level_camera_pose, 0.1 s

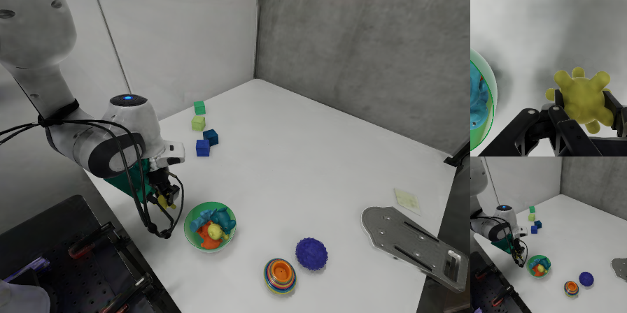R -213 555 386, -1 100 0, -86 -1 51, 44. Camera 650, 1 69 72, 100 -1 0
R447639347499600500414499551044

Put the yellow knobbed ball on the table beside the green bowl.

R446645349500600500415500552005
